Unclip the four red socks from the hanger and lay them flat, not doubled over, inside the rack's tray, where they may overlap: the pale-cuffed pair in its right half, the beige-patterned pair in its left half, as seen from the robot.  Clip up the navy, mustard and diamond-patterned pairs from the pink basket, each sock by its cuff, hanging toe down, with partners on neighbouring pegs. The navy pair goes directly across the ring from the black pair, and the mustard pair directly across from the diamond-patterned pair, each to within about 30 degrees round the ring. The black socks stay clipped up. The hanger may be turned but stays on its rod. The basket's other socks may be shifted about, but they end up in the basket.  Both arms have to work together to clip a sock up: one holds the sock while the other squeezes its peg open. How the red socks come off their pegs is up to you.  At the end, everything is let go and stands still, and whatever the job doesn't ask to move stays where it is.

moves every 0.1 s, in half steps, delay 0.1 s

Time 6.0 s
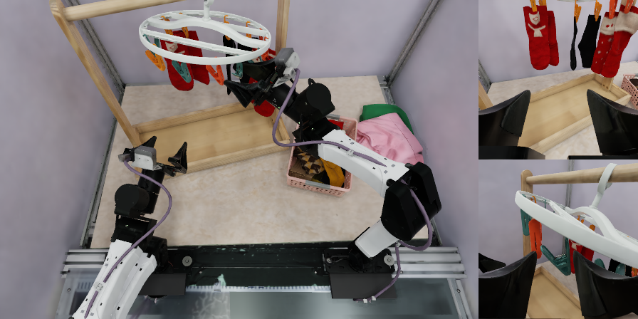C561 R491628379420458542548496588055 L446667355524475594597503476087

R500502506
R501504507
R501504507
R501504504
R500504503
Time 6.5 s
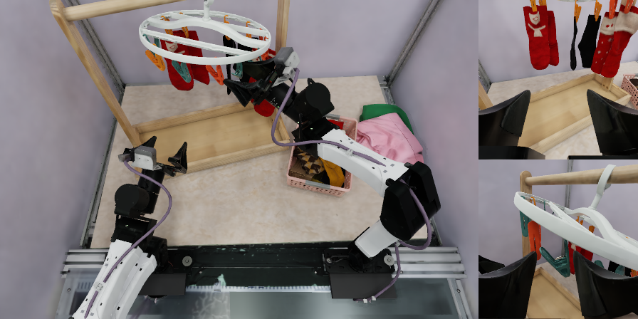C561 R491628380420457543549496587055 L446667355524475594597503476087

R500504503
hold
hold
hold
hold
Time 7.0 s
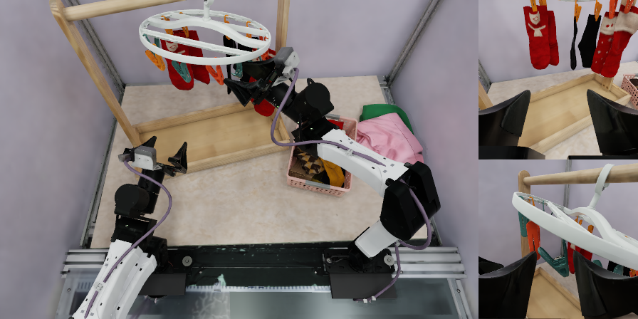C561 R491628380421458544550496587055 L446667355524475594597503476087

hold
hold
hold
R503496500507494496490
R508492500513490493490
R508488503519486491478
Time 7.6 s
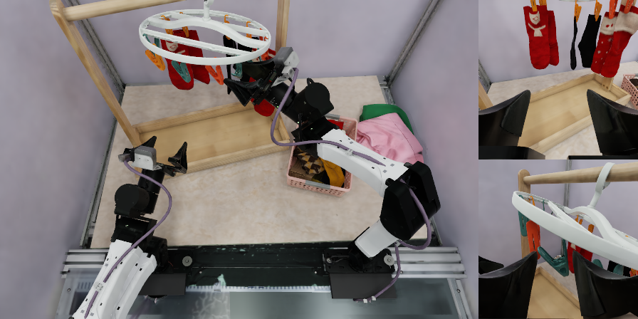C561 R491628380420458543549496587050 L446667355524475594597503476087

R510486505522484488485
R506488500519486491460
R504492496513490493467
R502498493507494496476
R502496493506496497481
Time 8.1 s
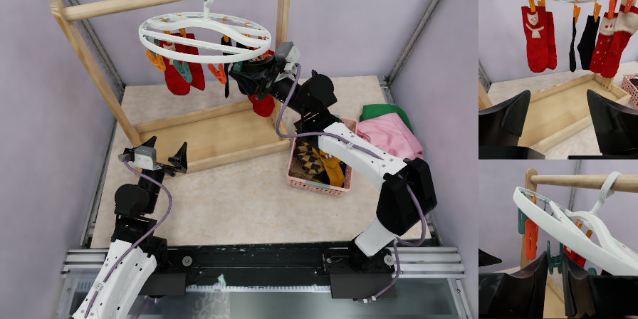C561 R492627381416459535543487589020 L446667355524475594597503476087

R504496493506496500481
R504496493504496499481
R504496493504496499490
R503496494
R488494490504502502490 L496496531501498499500
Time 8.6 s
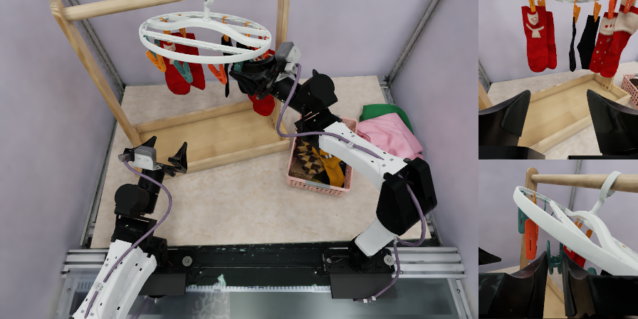C561 R492627381415459534543486589020 L446667355524475594597503476087

R474494486504506502490 L491494561504498499500
R465494486504512502490 L487488586509496497500
R468496486501510501490 L491478566511498498500
R465498489500512500490 L495446559524500494500
R462500489499512499490 L497418558534502493500
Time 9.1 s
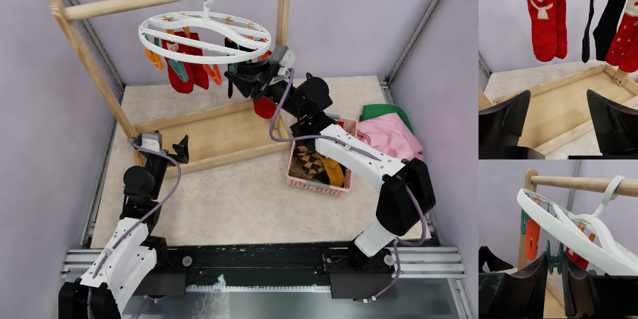C561 R489626380417458537547484587020 L445677368521486597598502480087

R452500487499514499490 L489406576538498494500
R462502489499510499490 L492422562531500495500
R459506489499510499490 L492428562528500495500
R458508490497512497490 L491418561533500494500
R449508487497514497490 L487412580536498494500
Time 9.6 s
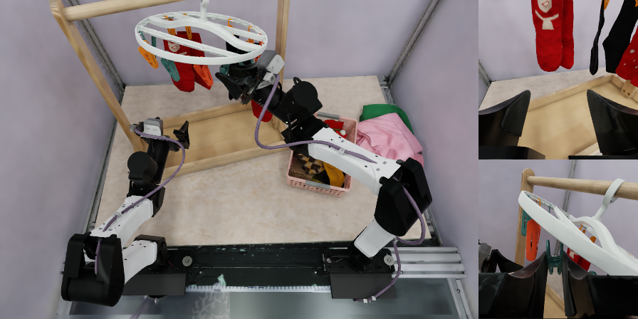C561 R484626379420457542553483583020 L443674380518479596598502482087

R458508487497510497490 L489432562527498497500
R472510491497506497490 L489438562526498495500
R483512494 L488432563527498497500
R486508494 L484432586528496495500
R488508493 L487448565521498496500
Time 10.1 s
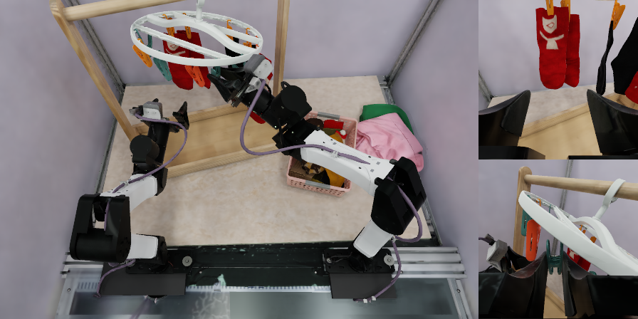C561 R479626378422457546557483580020 L442669394516470594599503484087

R488508493 L485452563521496496500
R488508493 L484448565521496496500
R489506494 L480442579524496497500
R492506494 L481456564519496496500
R493504493 L483462552517496498500
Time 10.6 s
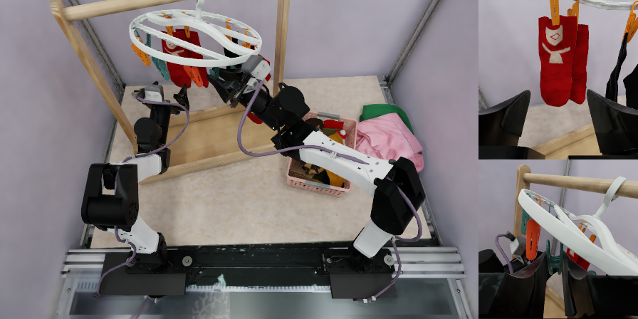C561 R479626378423458548558484580020 L440667411513464592599503487087

R495502494 L484460542516496496500
R495502494 L484456545517496498500
R495500494 L483462540514496498500
R496500496 L483468535513496496500
R496500496 L484470526511496498500
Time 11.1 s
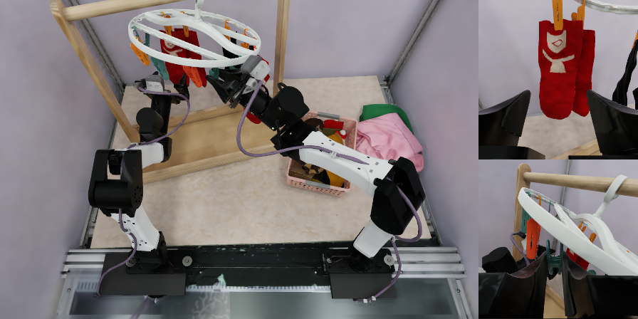C561 R478627377422459548558484580020 L440665418513461591599503487087

R497500497 L485470525511496498500
R497500497 L484470524511496498500
L481470523511496498500
L481472523511496498500
L482472516510496496500
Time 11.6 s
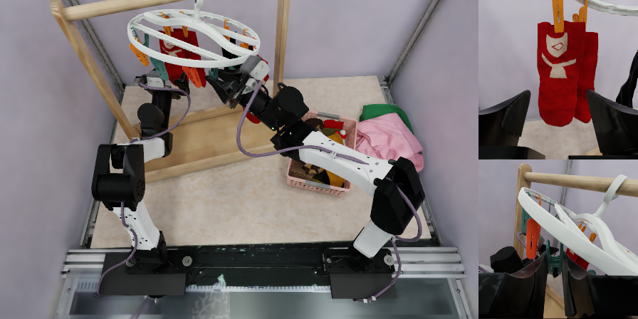C561 R478627377422459547557484580020 L440665421512459591599503488087

L485472511509496497500
L486472505509496497500
L486472505509496497500
L486472505509496497500
L486472505509496497500
L487476504509496497500
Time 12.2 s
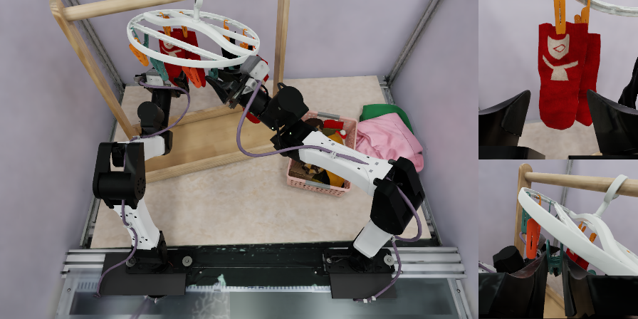C561 R478627377422459547557483580020 L439663423512458590599503489087

L489488502
L494498503
hold
hold
hold
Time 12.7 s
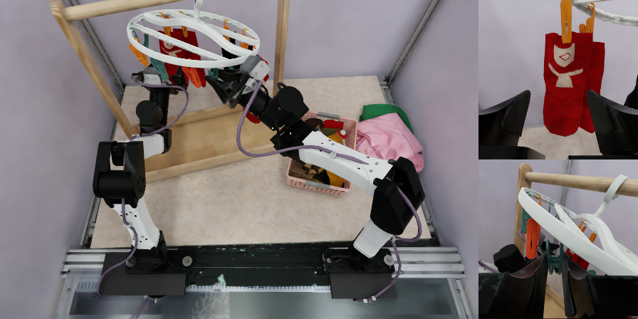C561 R478627377422459547557483580020 L437662423510455589600503490087

hold
L509500513
L515502522
L519504529
L523510528
L519512520
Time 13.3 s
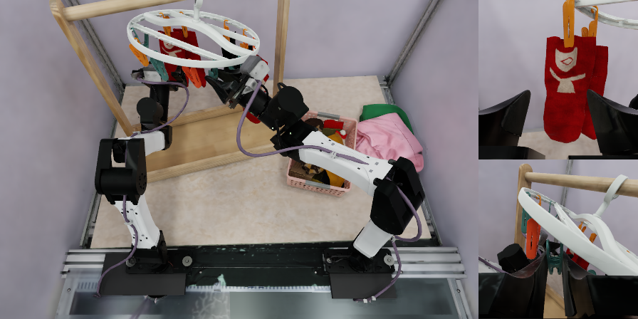C561 R478627377422459547557483580020 L437661427508454588600502492087

L521510516
L521512516494502503500
L519512520494502503500
L520514522494502503500
L519520523491502503500
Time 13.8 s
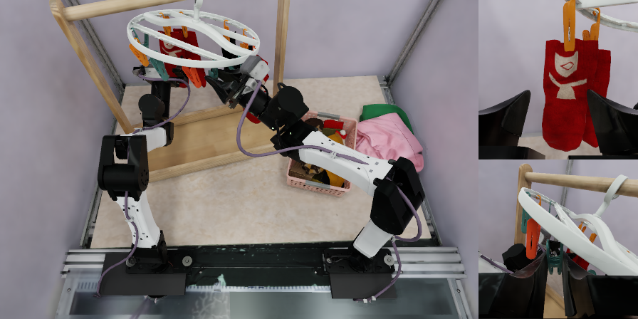C561 R478627377422459547557483580020 L437659429508452587600502492087

L519524518490502504500
L518524511490502504500
L518522508490502504500
L517522506491502503500
L517520506491502503500
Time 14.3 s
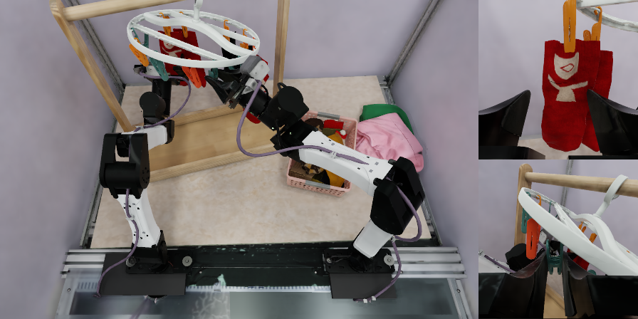C561 R478627377422459547557483580020 L438660431508452587600502492087

L517520506491502503500
L517520506491502503500
L510516505494502503500
L503510503
L499504501
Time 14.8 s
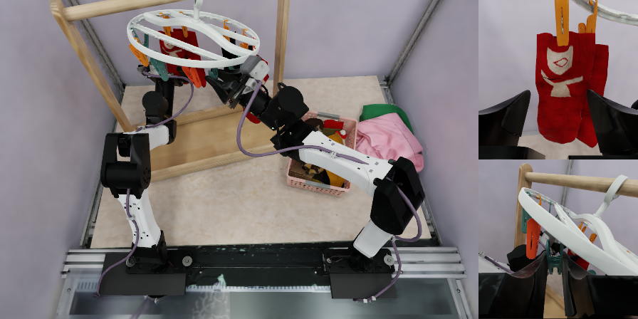C561 R478627377422459547557483580020 L440662432509455589600502490087

hold
L499496499
L499496499
L499496499
L499496499
L500496497
L501496499
L501496499
L500496497
L499496499
L504494504
L507494510
L511492515
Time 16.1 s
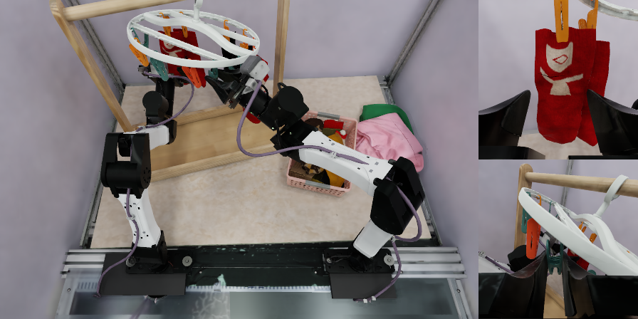C561 R478627377422459547557483580020 L440662432509456589600502491087

L507496513
L508502514
L508506517
L506508521
L505510517
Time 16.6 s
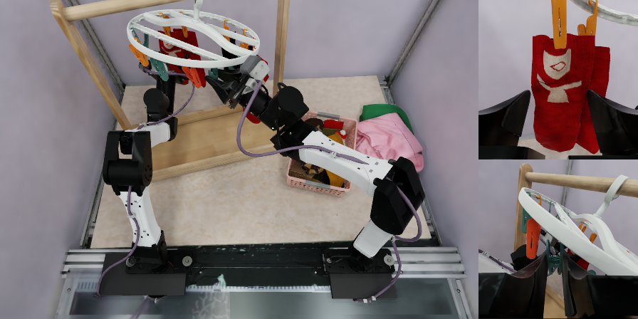C561 R478627377422459547557483580020 L441661435510454588600502490087

L505510511
L505510506494500500500
L504508504494500500490
L504508504494500500490
L504508504494500500481
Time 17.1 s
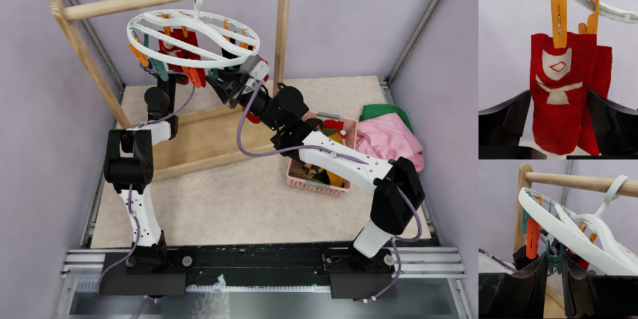C561 R478627377422459547557483580020 L441661436510454588599502490081

L504506504496500501481
L503506503496500501490
L501506501497500500490
L501504501497500500490
hold
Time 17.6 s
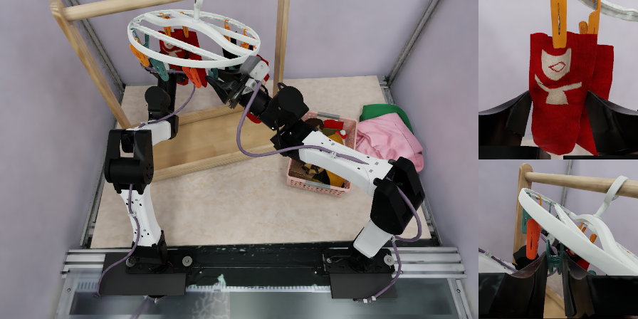C561 R478626377422459547557483580020 L441662436510455589599502490080

hold
hold
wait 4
L501522499493500493490
L504540499491500487490
L504554499486500483490
